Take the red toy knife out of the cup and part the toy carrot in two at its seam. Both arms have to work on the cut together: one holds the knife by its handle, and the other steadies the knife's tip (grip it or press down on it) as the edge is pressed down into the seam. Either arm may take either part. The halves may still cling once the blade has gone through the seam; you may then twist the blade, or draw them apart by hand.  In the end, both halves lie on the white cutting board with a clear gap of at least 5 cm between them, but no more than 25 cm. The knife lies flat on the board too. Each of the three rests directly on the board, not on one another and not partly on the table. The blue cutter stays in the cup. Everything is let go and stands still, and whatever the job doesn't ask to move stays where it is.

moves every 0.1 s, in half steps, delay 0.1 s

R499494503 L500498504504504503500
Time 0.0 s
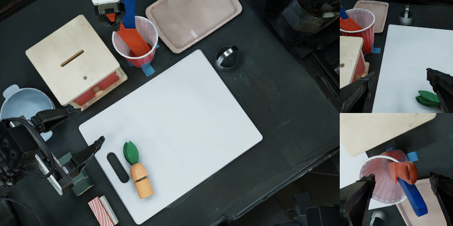C582 R471640323496597475477524594067 L464636267571539559566491426067

R501488506 L499496507509506504500
R500470516 L497492520518514508500
R495452525 L496484531527518508500
R492432532 L492482540534524513500
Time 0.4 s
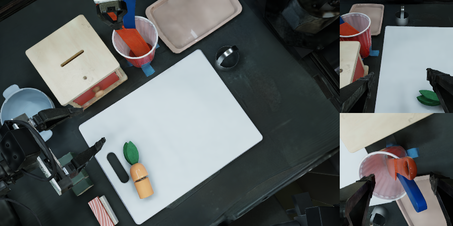C582 R472639324499597475478525594067 L465635267574537556561497421067

R492420532499500507500 L497476540537526514500
R499418519500500509500 L499474541539528513500
R504420507499498512500 L500472538539530513500
R513434482500498513500 L499472541539528513500
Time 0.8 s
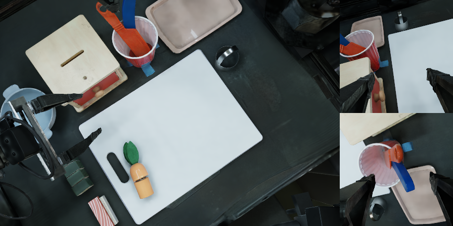C582 R472630329499597475479525595067 L464634273580533550546519413067

R520448465500498513500 L498472542539528513500
R527464445499498514500 L498472542538528511500
R533478430500496513500 L498470542538528511500
R536484428500498513500 L496472543538526511500
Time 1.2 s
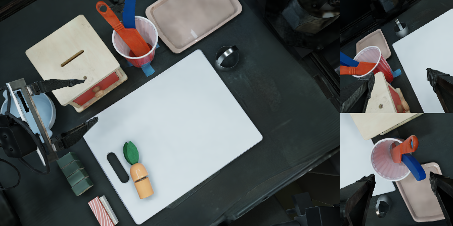C582 R476624324494597475477523595067 L464631278586530541527541413067

R536486428500498513500 L496472543538526511500
R536486431500496513500 L495476546538526511500
R534486432500496513500 L494476548538526511500
R536488431499498514500 L493482551538526511500
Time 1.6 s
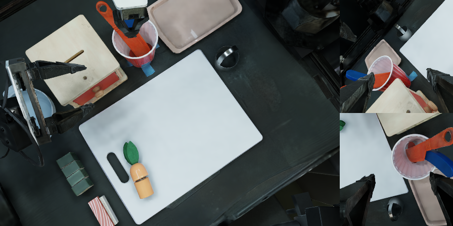C582 R482623312488596476475521594067 L464629284590530531507561421067

R536488431499498514500 L494486556535526511500
R534490432500498513500 L491490559535524511500
R534490432499496512500 L491488559537524510500
R536492431499496512500 L490488558538526511500
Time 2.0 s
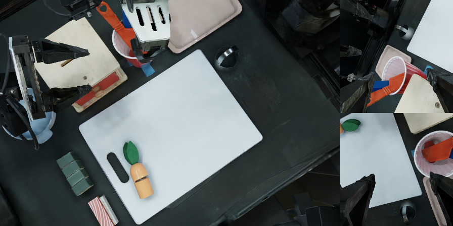C582 R488623300482595476473519594067 L464629291593531520488576436067

R535492434500496513500 L490488558538526511500
R537496433500496516500 L491490559535524511500
R537500434500496516500 L491490559535524511500
R537506434500496516500 L491488559538526511500
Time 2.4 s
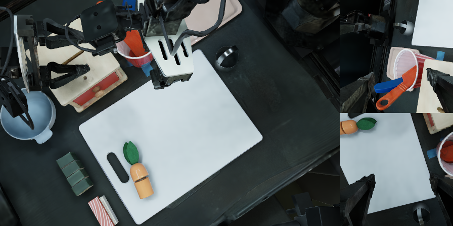C582 R494623289476594476471517594067 L463630300593536510472586457067

R537510437501496518500 L489488560538524511500
R538512439499496519500 L488486558537524510500
R538512439499496519500 L488486558538524511500
R538512439499496519500 L488484558538524511500
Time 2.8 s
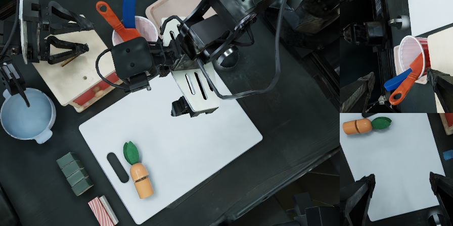C582 R501626278468591475469514594067 L463631308591541502459590483067

R538512439501494520500 L489484560538524511500
R538512439501494520500 L491484559537524510500
R539512438501494520500 L490484558540524510500
R535516443501494520500 L496490548540526510500
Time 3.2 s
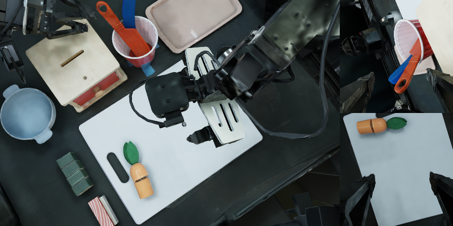C582 R507629267459588475466511594067 L462633317587549495452587510067

R531522447501494520500 L502494538540524510500
R521526459503494523500 L514502522538524511500
R516526466503492526500 L526506511538526511500
R513528473503492526500 L536508503537526510500
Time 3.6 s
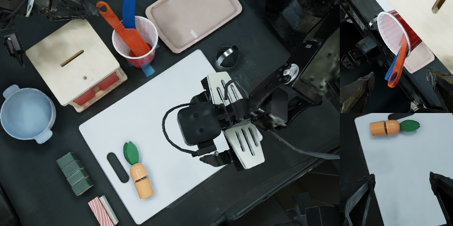C582 R513632260449582475464507593067 L462637322582557492449578536067

R508528477503492523500 L532506505534524509500
R507522483503494519500 L524498507528516505500
R506520486503494514500 L518494508522512504500
R505518488503496510500 L515490510522510502500
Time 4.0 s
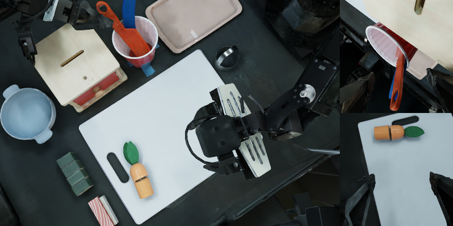C582 R514636256440576474462502592067 L467642321577564490451567556067

R505516488502496508500 L515488508520510503500
R506516490502496508500 L514488509520508503500
R506514490503496505500 L514484509516506500500
R506514490502496504500 L514486509513506500500
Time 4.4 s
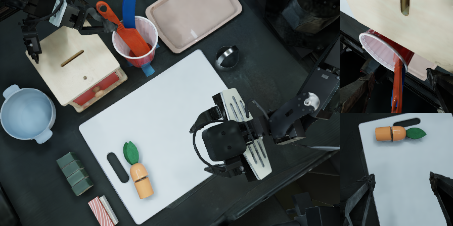C582 R515638255437573473461500592067 L469644321574567491454560565067

R506516490 L513486507514508501500
R504514491 L511484508513504500500
R504508491 L506482508508500498500
R503506494 L506478506505500497500
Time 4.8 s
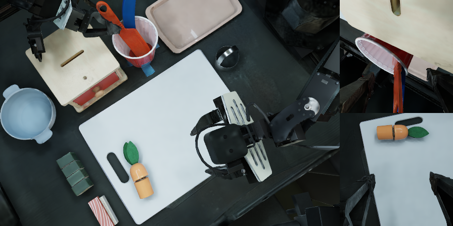C582 R515640254437573473461500592067 L470645321572569491455556570067

R503504494 L503476505505500497500
R503504496 L504476507505500497500
R503502496 L504476507505498497500
R503504496 L503478505505498497500
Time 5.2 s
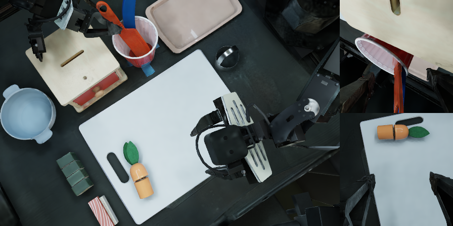C582 R515640254437573473460499592067 L471645321572569491456556570067

L504480503
L502482504
L501486502
L500494500
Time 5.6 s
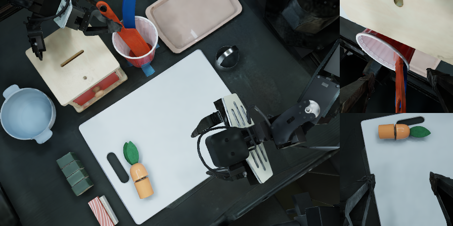C582 R516640254437573473460499591067 L471644322573568492456555571067

L502494499
hold
hold
hold
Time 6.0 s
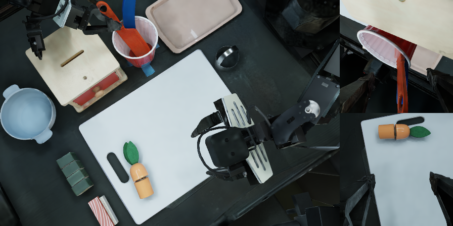C582 R516640254437573473460499591067 L471643322573568493456555571067

hold
R498500501501500502483 L494494506500500500460
R498500501501500502483 L489488513500500500460
R500498500500500500490 L490488512500500500460
L488496511498500501466
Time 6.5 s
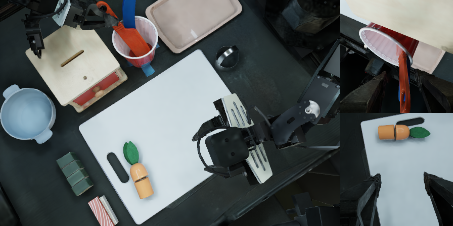C582 R515640254436572473460499591052 L471641322573568493457555572029

L490504510498498501478
L490508510498496501495
L495510503
L498510501
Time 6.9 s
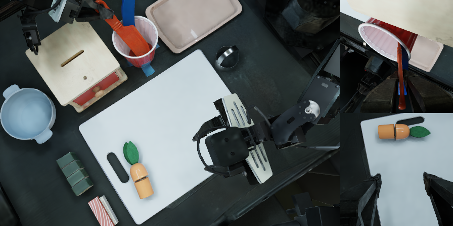C582 R515640254437573473460499592051 L470640324573568494456554572003

L498510501
L498510501
L498510501
L498508501
L498508501
L498508501
L497492499
L497476499
L498446501
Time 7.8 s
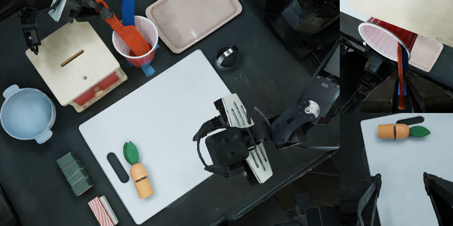C582 R516640254437573473460499592051 L470639324573568493456555571003

L501422497
L501408497
L500398500508502498498
L500392500507502496498
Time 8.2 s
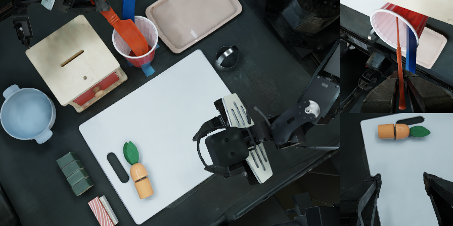C582 R516640254437573473460499592051 L470631324573568492454557568003

L500390500507500496498
L499394498504492491498
L499396498501484486498
L498416492496476480498
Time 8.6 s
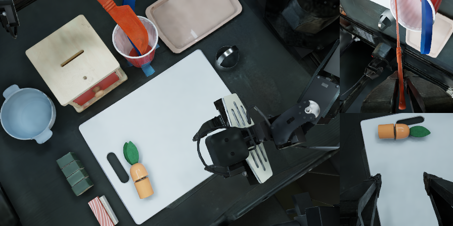C582 R516640254437573473460499592051 L470617324574566493454559566003

L495434487491470475498
L490464473483468477498
L491480462477468478498
L491492453475468479498
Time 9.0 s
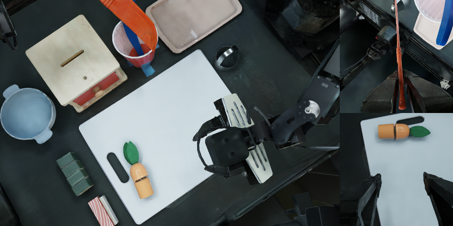C582 R516640254437573473460499592051 L471609320582557500451571551003

L492498447473468480498
L495502444474468482498
L496504441474468482498
L498506437473468483498
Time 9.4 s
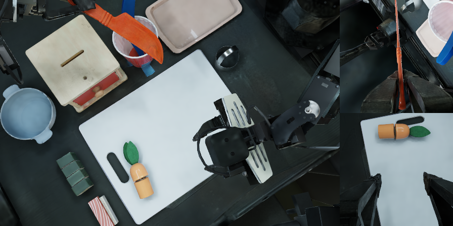C582 R516640254437573473460499592051 L469611311587549508451583528003

L501510434473468483498
L501510434473468483498
L498514433473468483498
L497516431471468484498
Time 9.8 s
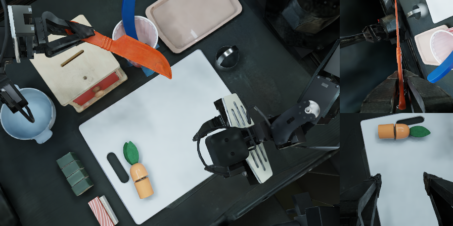C582 R516640254437573473460499592051 L469612300589543518456590503003

L496520429471468484498
L497524427471468484498
L495526428469468485498
L493530429467468486498
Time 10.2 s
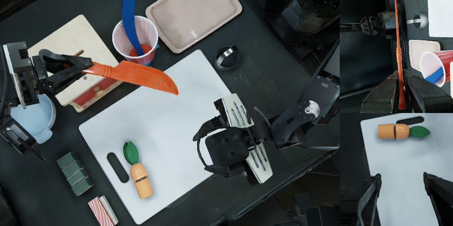C582 R516640254437573473460499592051 L469615287588538529467592479003

L493532431467470486498
L492536430466472487498
L492540430465472489498
L493540427463474490498
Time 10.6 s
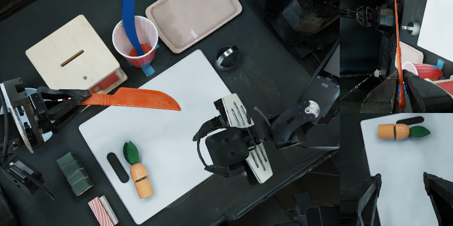C582 R516640254437573473460499592051 L468619275585537537481588457003

L492542425461476491498
L491544423460478492498
L490546422459480495498
L493534449474488498498
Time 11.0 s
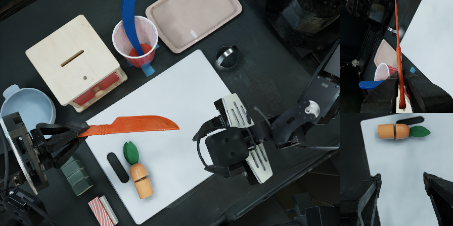C582 R516640254437573473460499592051 L466624262582540541495576435003

L491536450473490501498
L490540444466486500498
L493544427461486503498
L494544426460488506498
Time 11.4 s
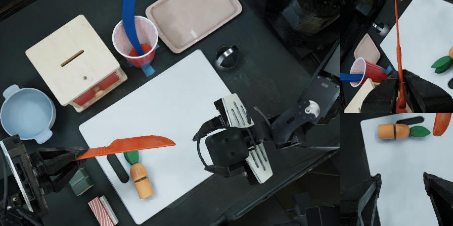C582 R516640254437573473460499592051 L465628252580546540504562421003

R485512492503500494500 L494540438459486508498
R469526485507500487500 L495536448457482509498
R453534480507502483500 L499530455461480512498
R445536482506504481500 L502522462463480511498
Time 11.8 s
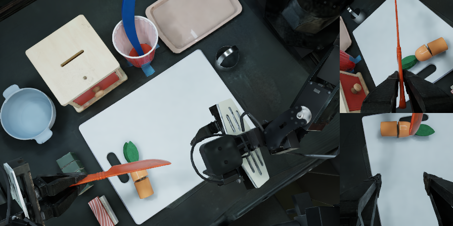C582 R514643251441576474457497590051 L464634241574557535512539409003

R447536481506504481500 L504520466465480514498
R447534478506504481500 L504518469466478516498
R447534478507506478500 L506518469467476518498
R447534481507506478500 L505518468468478517498
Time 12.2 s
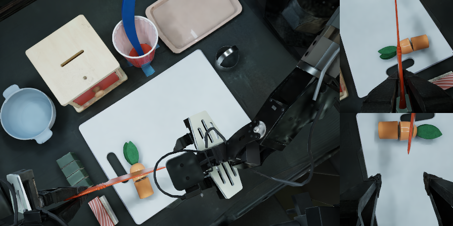C582 R506649248450584479457497590051 L464637235565570530525518405003

R451532481506506481500 L506514474473480517498
R456526485503504485500 L507510478478486514498
R464520488502504487500 L507508483484490513498
R474508494501504493500 L504506491491494509498
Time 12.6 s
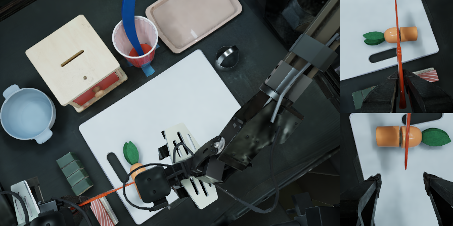C582 R499656244459590483457497590051 L464639230555580525537503407003

R477506494501504493500 L504504495497498506498
R478506493499502494500 L505502497
R478506496499502494500 L506502499500502504498
R476504497500504496500 L506502499
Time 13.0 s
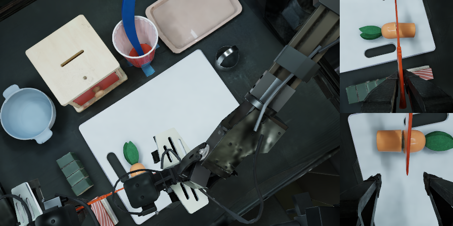C582 R497658243463592485457498590051 L464640229552582523541500409003

R476504497502504495500 L506502499500502504498
R478504496500504496500 L504502500
R478502498500504496500 L506500499500502504498
R482498501 L506502499
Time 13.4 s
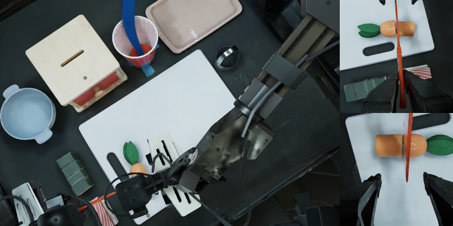C582 R495660242466593487458498591051 L464640228550583522542499409003

R488496502 L504502500
R488494502 L505500502
R489494501 L505500502
R490494503 L505500502
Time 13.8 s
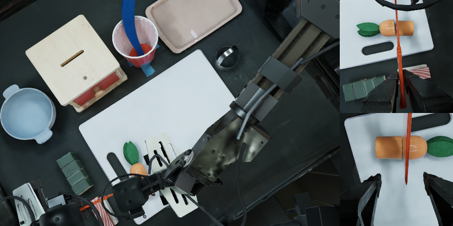C582 R494660241467593487458498591051 L464640228550584522542499409003

R492496502
R494496501
R497496499
hold
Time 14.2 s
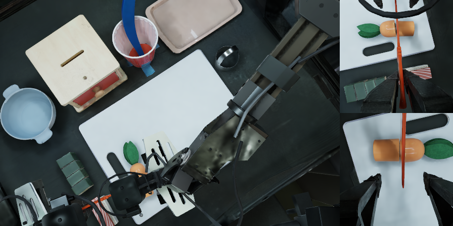C582 R493660242467593487459498591051 L464640229549584522541500409003

hold
hold
R501500502500498500460 L504500503
R500502504500498500460 L510500506
R500502504500500500463 L509500504
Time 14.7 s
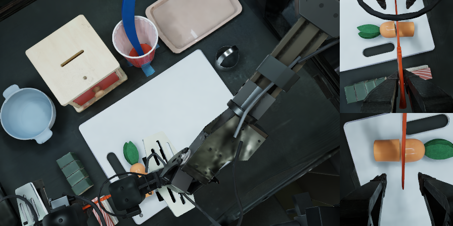C582 R493659242467593486459498591029 L465640229549584522540500409003

R501502506500502500482 L505500504
R503502505 L500500504
R503504505 L500498504
R503502505 L500498504
